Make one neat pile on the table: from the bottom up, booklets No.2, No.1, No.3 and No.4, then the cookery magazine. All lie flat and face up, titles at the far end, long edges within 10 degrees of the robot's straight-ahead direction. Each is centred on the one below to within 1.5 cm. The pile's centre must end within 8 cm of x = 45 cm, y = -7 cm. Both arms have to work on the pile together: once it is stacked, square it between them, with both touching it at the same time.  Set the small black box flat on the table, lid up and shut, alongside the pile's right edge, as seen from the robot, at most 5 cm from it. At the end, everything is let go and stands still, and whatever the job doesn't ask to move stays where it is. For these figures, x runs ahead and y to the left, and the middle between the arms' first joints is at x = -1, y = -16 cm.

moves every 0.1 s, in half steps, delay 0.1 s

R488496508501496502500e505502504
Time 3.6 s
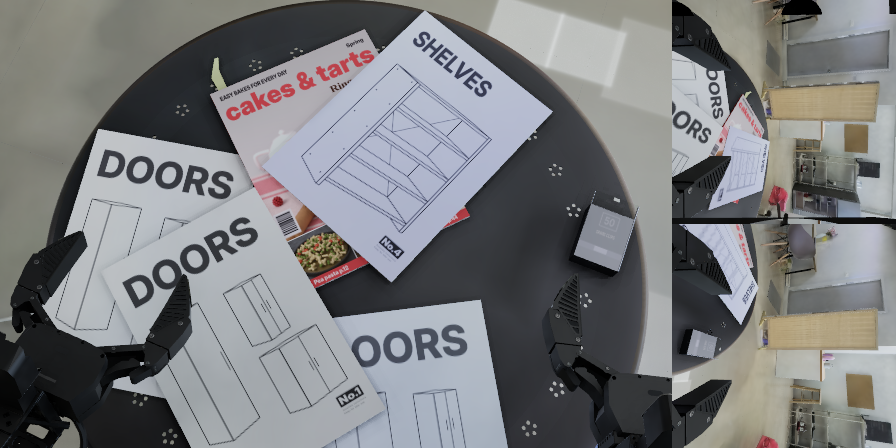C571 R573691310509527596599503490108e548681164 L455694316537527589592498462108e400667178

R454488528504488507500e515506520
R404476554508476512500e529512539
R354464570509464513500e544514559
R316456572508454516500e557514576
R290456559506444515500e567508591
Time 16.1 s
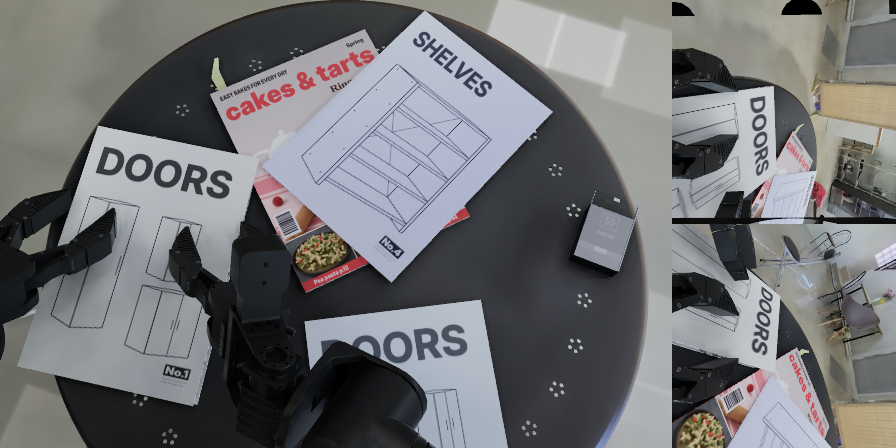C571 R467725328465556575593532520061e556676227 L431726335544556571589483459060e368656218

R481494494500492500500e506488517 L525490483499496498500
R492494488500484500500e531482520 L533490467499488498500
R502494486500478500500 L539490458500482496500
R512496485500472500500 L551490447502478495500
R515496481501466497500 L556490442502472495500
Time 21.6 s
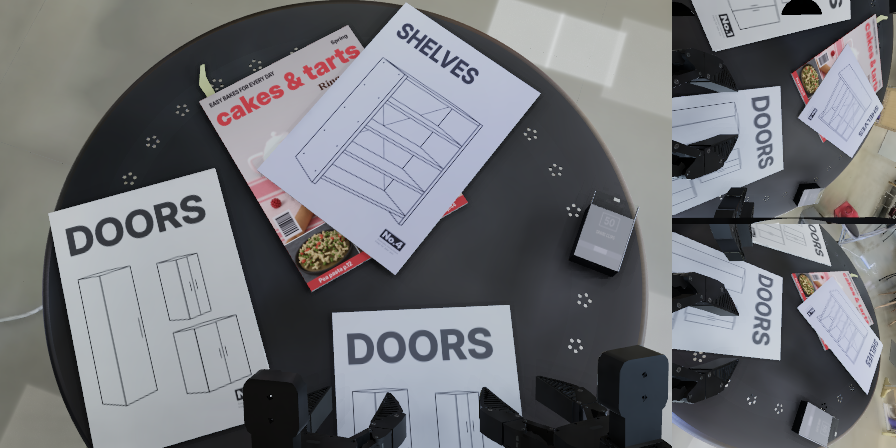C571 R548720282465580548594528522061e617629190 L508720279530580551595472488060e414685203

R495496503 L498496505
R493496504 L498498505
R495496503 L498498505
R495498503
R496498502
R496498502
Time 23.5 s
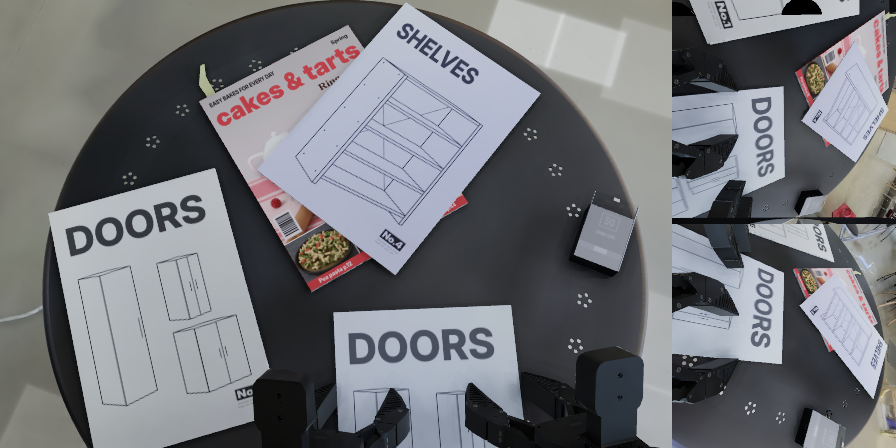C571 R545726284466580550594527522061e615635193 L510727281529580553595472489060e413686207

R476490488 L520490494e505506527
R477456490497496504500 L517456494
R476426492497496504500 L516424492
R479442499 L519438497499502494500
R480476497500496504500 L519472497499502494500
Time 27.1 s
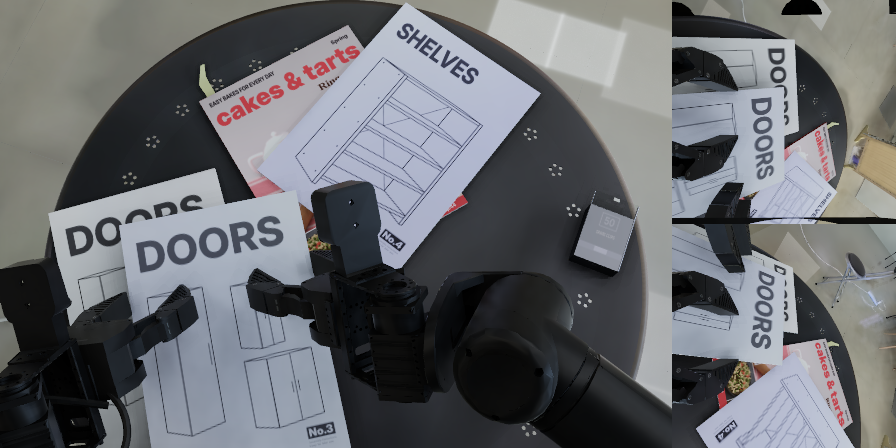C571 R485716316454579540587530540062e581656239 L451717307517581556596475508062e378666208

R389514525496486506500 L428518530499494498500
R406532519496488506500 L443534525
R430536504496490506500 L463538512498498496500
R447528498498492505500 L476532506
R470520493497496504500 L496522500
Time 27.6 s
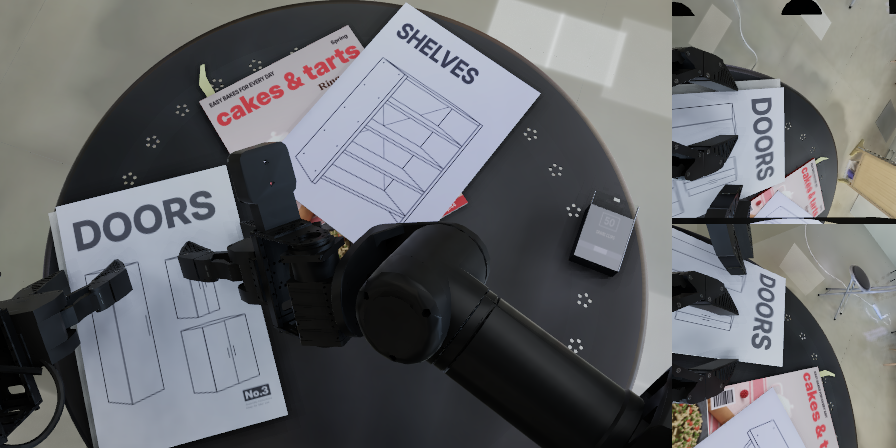C571 R467722324450578536583532545062e564655249 L433723314513581557596475513062e374661207

R482514491 L500516496
R486508491 L506508495
R486504489 L509504495
R486500491 L510500497
R486500491e500494504 L509500495
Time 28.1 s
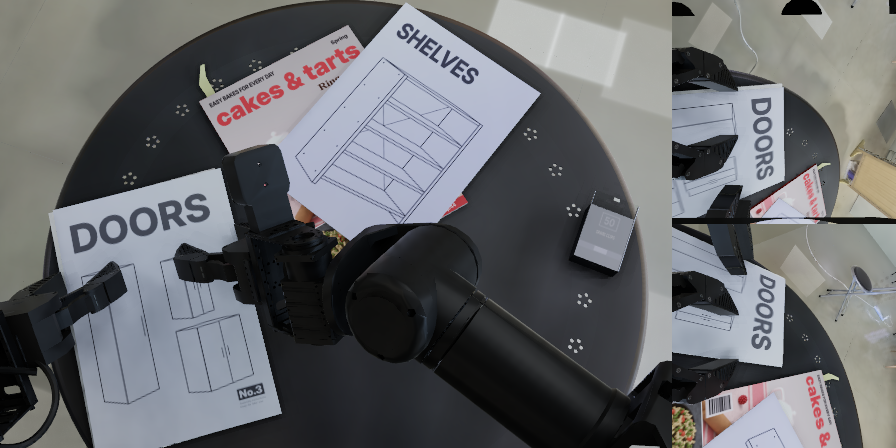C571 R466725324449578536583533546062e562656249 L432726314514581557596475513062e374660206

R488500490 L509500495
R489500488 L511500495
R489500488 L512500496
R490500489 L512500496
R499498498 L499500494
R510498506 L485498492
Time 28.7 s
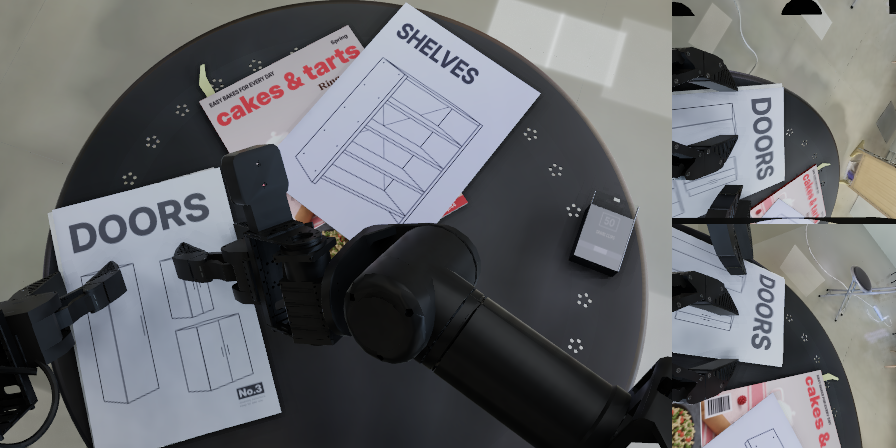C571 R466725324449578536583533546062e562655250 L432726314514581557596475513062e373660206

R515484508 L492484497
R522472509500504500500 L503468505501502502500
R540454516504512498500 L531454525504510503500
R557450518504518498500 L549448538506516504500
R581470526504524500500 L570466558509524504500
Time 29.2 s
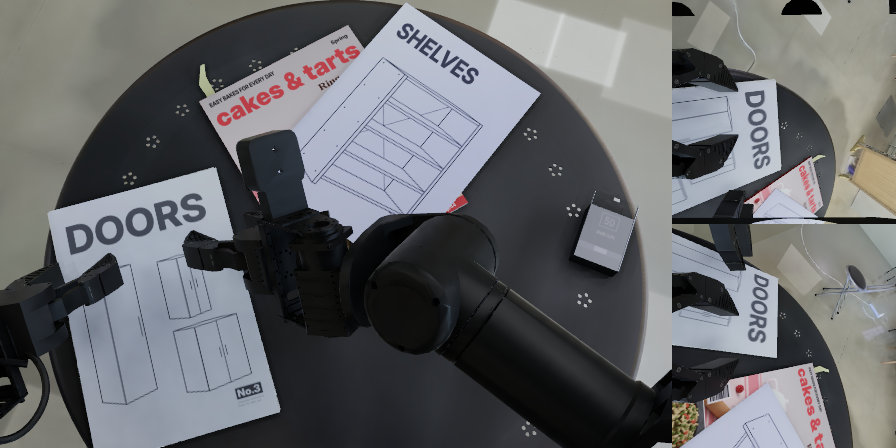C571 R471718326450578538584533542061e566654249 L434719316516581557596475508060e372659211

R596492529504530500500 L584490567509528504500
R608506526504534498500 L593500576511530503500
R605504525505536497500 L598500578511532503500
R603504526505538497500 L599500579510534502500
R600506525505536497500 L600500581512534501500
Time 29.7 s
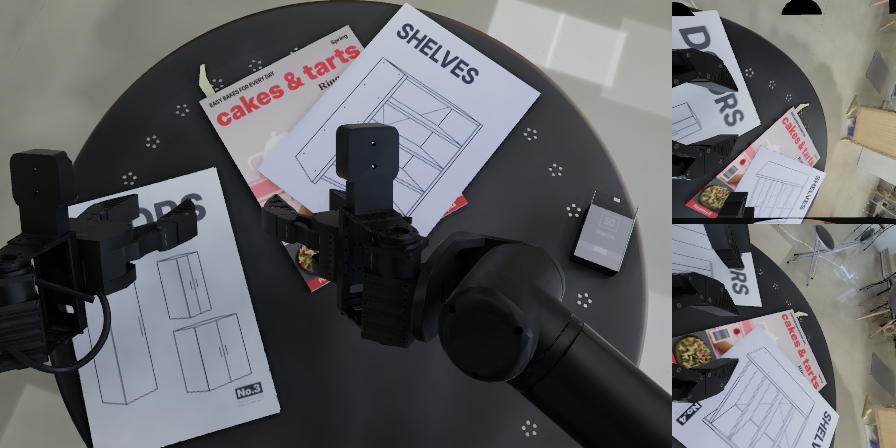C571 R495715334465576555594530518061e577656241 L456716334529576558596478481060e376663236

R597504527505536497500 L598500582512532501500
R597504527504538495500 L602500580512532501500
R590504526504538495500 L598498582512532501500
R585506526504538495500 L597498580511530499500
R584506529504538495500 L596500581511530499500
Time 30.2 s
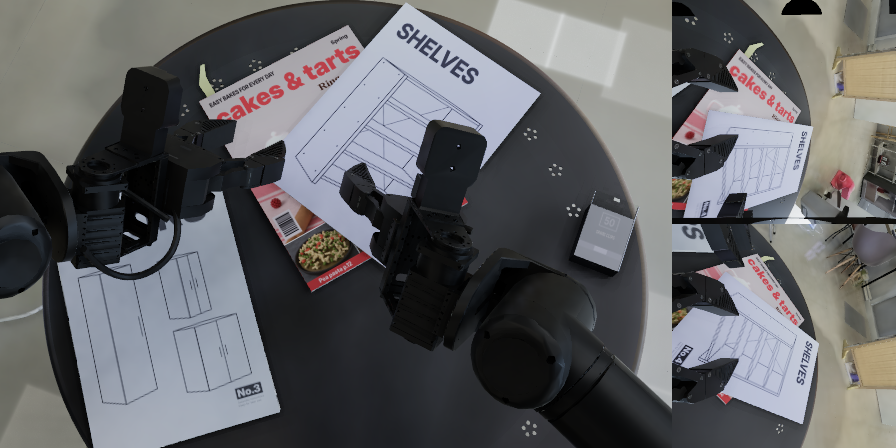C571 R518715342488574567596526488061e581660235 L481716354546570555585482451060e392667259

R581506530504538495500 L599502579511532499500
R564512528503532496500 L584510572510528497500
R552522523503528496500 L570520561508522498500
R538522517501520497500 L544526542504514500500
R525522510499514498500 L533518530502510499500
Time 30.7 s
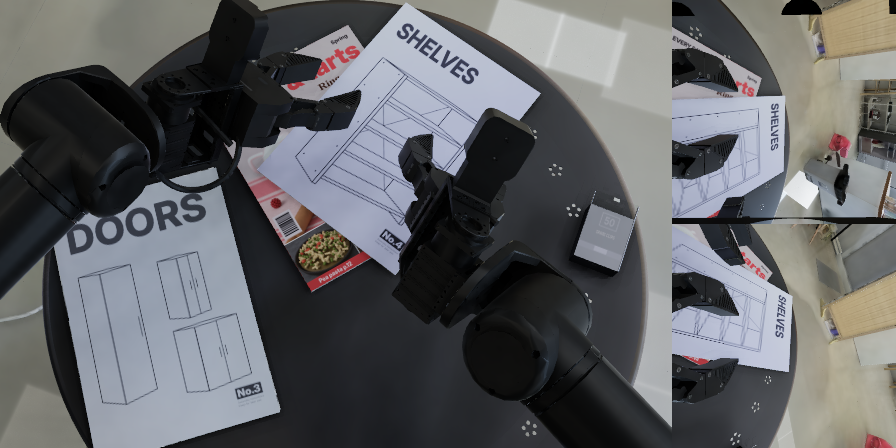C571 R535717349511571570589524462061e577663235 L503718372561563548570486430060e410663275

R514510506499508498500 L513512516
R505506502 L503506505
L499504498
R504502500
hold
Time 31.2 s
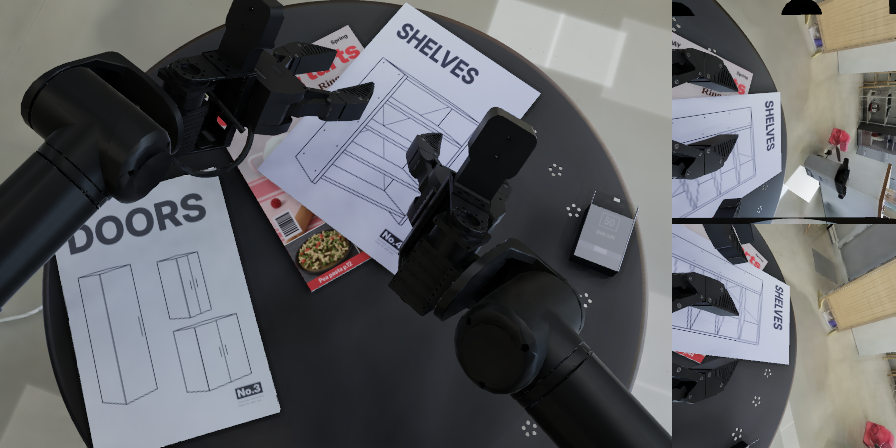C571 R538719350515571569588523458061e575664235 L506719375562563546568486428060e415662278

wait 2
R502520499 L499522498
R501540497 L498540496
R497542495 L497544495
R495534496 L498534496
R491516505 L506514495
R486508507 L512506489
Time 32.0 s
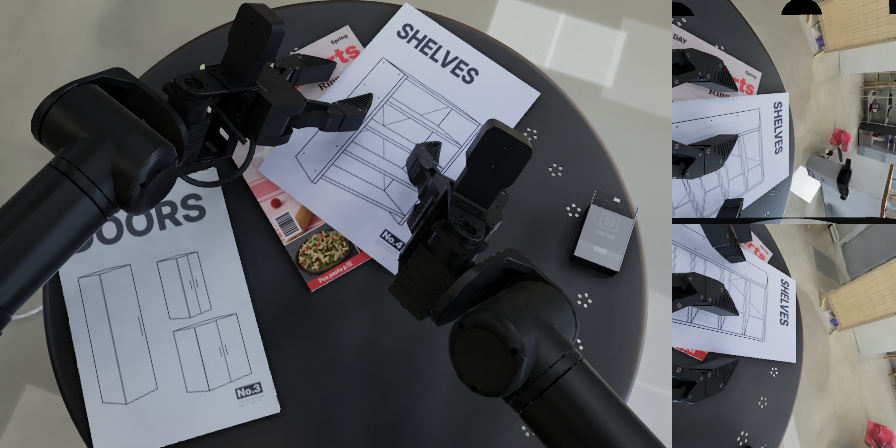C571 R538726350515571569588523457061e573665235 L506726374562563547568486428060e417664277

R482500509 L515504486
R485498510 L514502484
R487490509 L512496485
R482482509 L517490485
R480454508 L516460487
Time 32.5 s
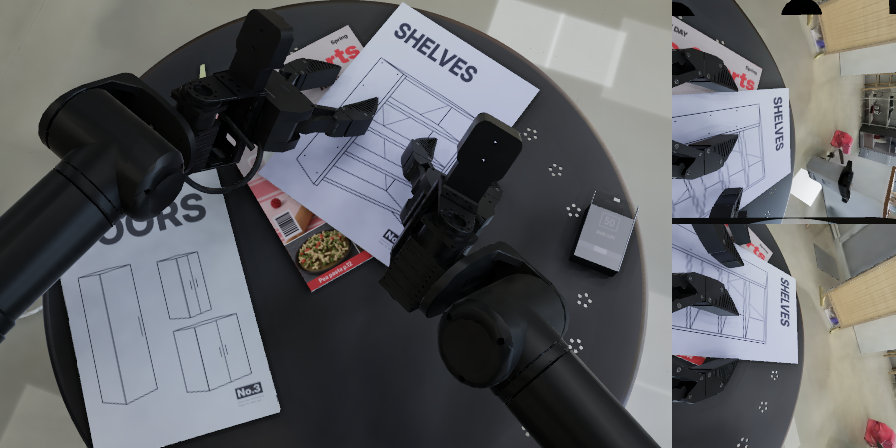C571 R537726351517572568587521456061e571665237 L507726373561563548569487429061e417664277

R480428506 L517434489
R482442509505496504500 L519444493500504496500
R486474507504496503500 L520474490500506496500
R483494502 L519496484
R483494502 L520496485
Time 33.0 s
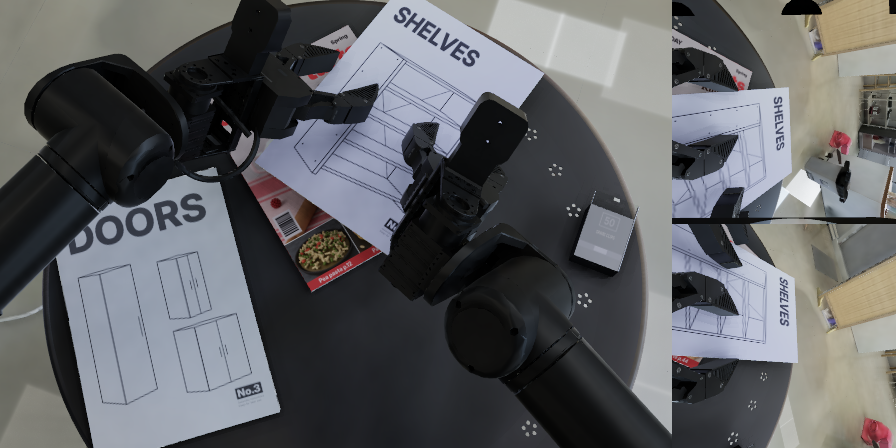C571 R537717352517571568587521456061e573663238 L507718373561563548569488429061e414663277

R483494502 L520496487
R483494502 L518496486
R483494502 L518498486
R483494502 L520498485
R472490494502492504500 L505494475498500496500
R462486488502488504500 L492490463498496496500
R448490477502482504500 L473492447498490496500
R438494471501478502500 L463494436497486495500
R426498461501472502500 L449498423495484496500
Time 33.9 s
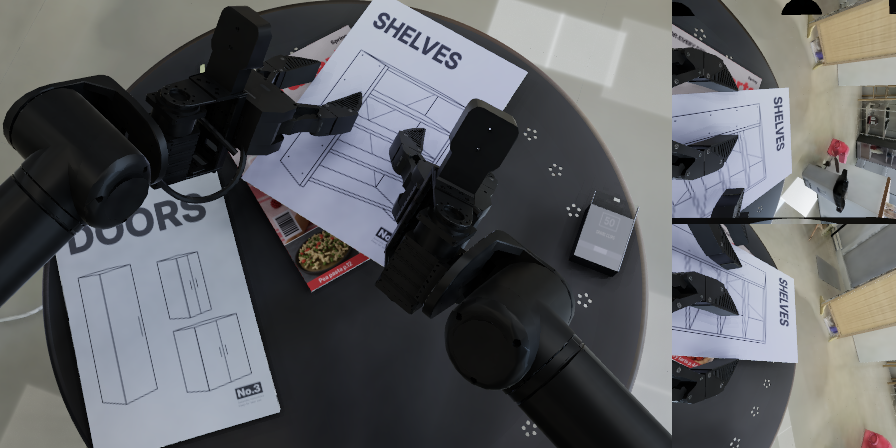C571 R532716349511571569590522463061e575663237 L500716368557563553575488435061e406665272

R419498456501468502500 L441496416497482495500
R415498453501468502500 L439496412497480495500
R415498453500468504500 L440500409497480495500
R414498454500468504500 L440498409497480495500e442508404
R413498453499468503500 L439498408497480495500e444502400
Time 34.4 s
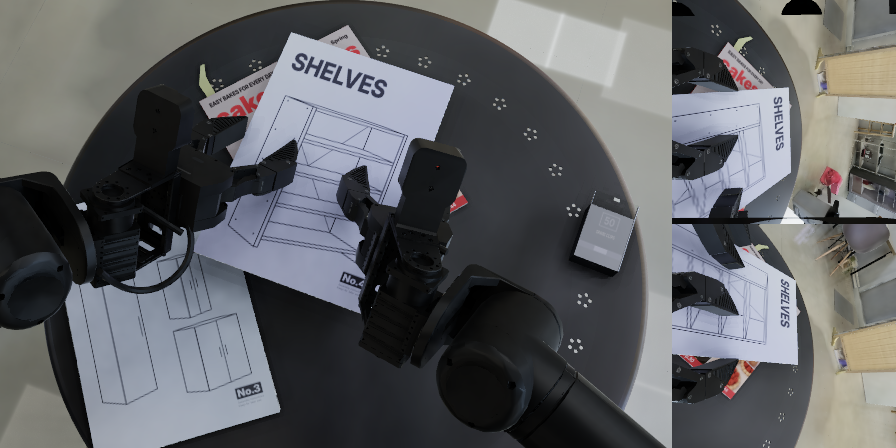C571 R515716339494571570597522486061e578663234 L480716351545563564587487452061e388668252

R410496452501468502500 L440498409498478492500
R408494453502468504500 L440498409496478493500
R406494452500468504500 L439500408497478495500
R406494452499466503500 L440498409497480495500
R400492450499466503500 L439502408497478495500
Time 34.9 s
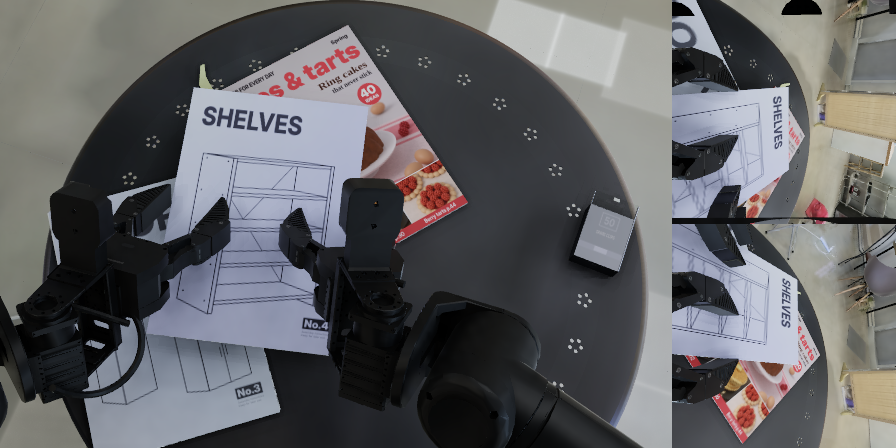C571 R498717329477572566597521510062e578663234 L461716332530562573595484474061e376664228

R397490449500466504500 L436500411497478495500
R394492447500466504500 L437500409497476495500
R393492445500466504500 L436498411500476496500e495460390
R405510450500470504500 L449516423497480495500
R416526455500472504500 L460534435497484495500
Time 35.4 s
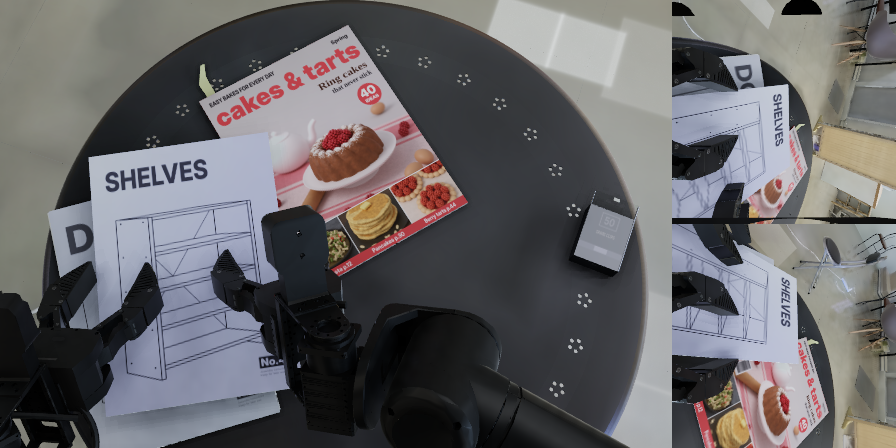C571 R478717319462572558592521534062e575662238 L442716312514561578598483497061e370655204

R438534462499480503500 L475534456500490496500
R452532468497486504500 L485534467498494496500
R468522478497490504500 L495522482
R481516485497494504500 L503516492
R485506488 L506504499
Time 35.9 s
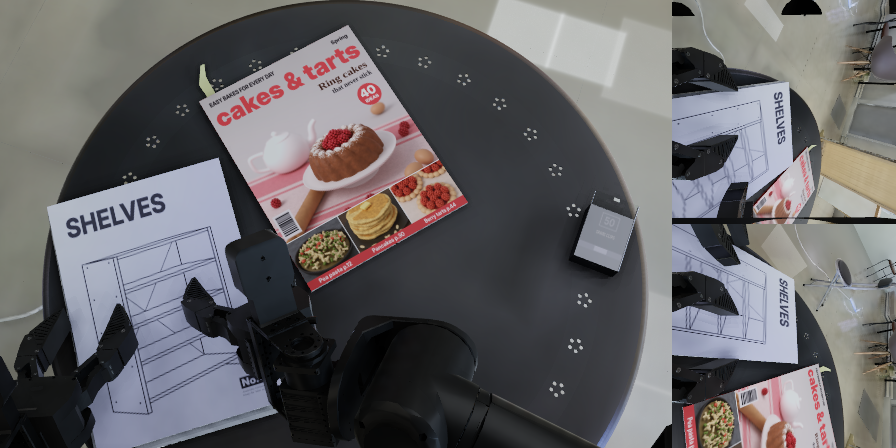C571 R470724315455571554587522544062e571663238 L435724303508562578598481505062e373653193

R485502488 L505500502
R485500488 L506498499
R485500488 L506498499
R486500489 L506498499
R486500489 L507498501
R486500489 L507498501
R486500489 L507498501
R497498499 L494498496
R507498510 L483496493
R514482513 L490482498
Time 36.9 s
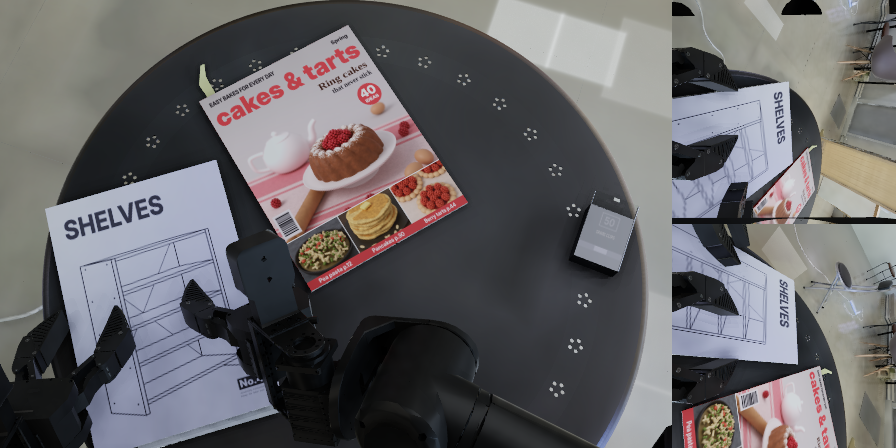C571 R469724314453571552586523546062e572663238 L434725302509562578598481504061e373653193

R521468519503502496500 L504466507
R532456535507500496500 L526454525502498499500
R545452549507498496500 L542450537501496497500
R571470573511500495500 L565464557504494495500
R579488588513500495500 L579482567504494495500
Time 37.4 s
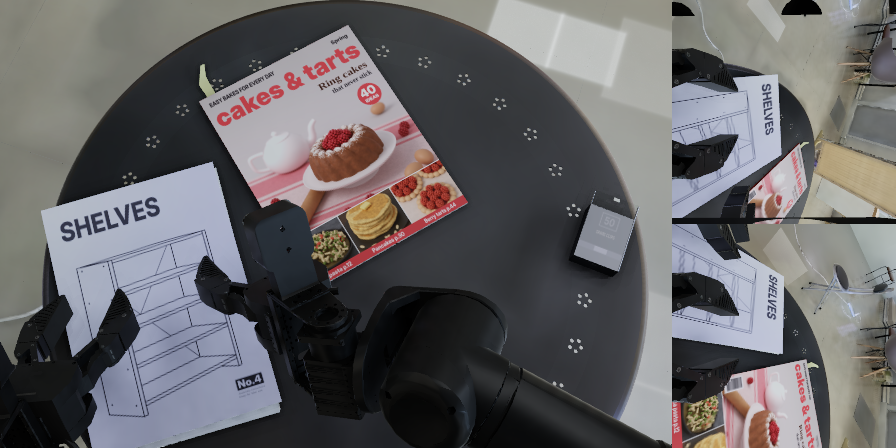C571 R475716321452570553585521548061e575658241 L438717307507562578598480507060e374655197

R593504594512502494500 L588494572503492496500
R598502598512502496500 L591492577504492495500
R597500601511502499500 L595492580504492494500
R599500602511504499500 L592494579502492495500
R598500598512504501500 L592492579503492496500
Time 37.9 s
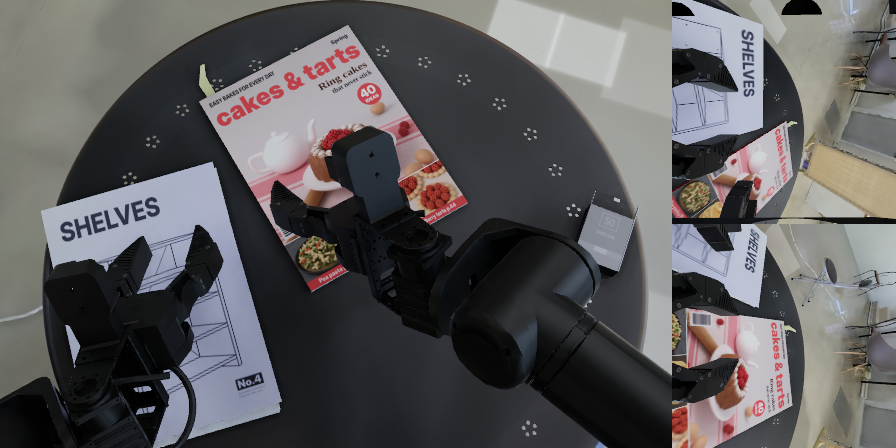C571 R494716344452565559584515552061e580652243 L459716324502561579596477515060e393678212

R598500598510504502500 L591494577503492496500e614552565
R589512587509504500500 L582506568503494496500e599534557
R573516577509504500500 L570516558503494496500
R549520551 L548518541
R538516539503504501500 L537514528500496500500
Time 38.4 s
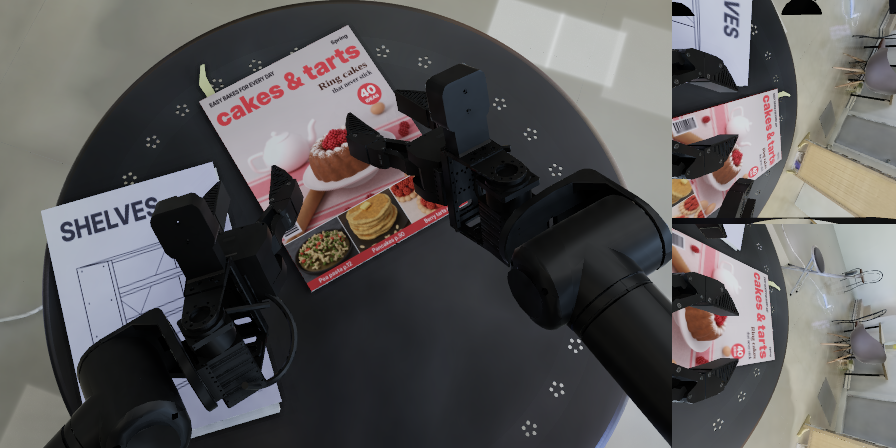C571 R513718364451559565585513552061e578649247 L479717341499559580595474520060e415688226

R520504521 L514506515e509500527
R513502507 L507502505e494498519
R505500502
R505500502
R505500502
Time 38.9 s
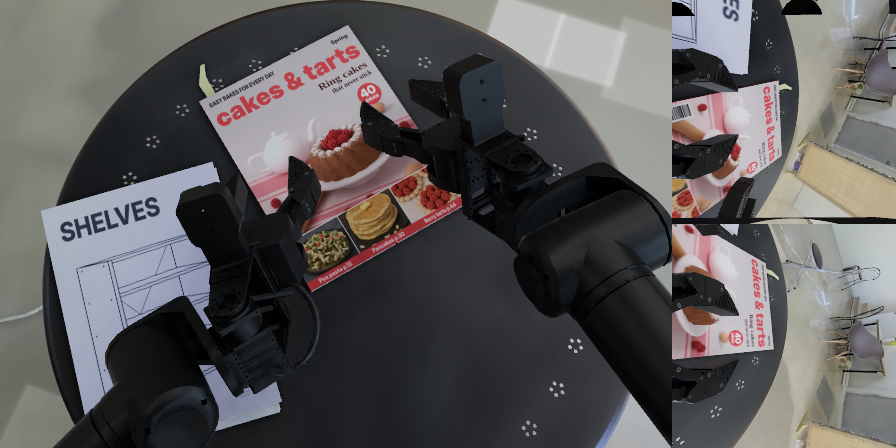C571 R517719368452558566585513551061e575649248 L482719343497559580594475522060e419688230

R505500502
R505500502
R504500503
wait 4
R500522500 L500522500
R500546500 L500546500
R495550496 L499548498
R495538494 L500534496e488496508
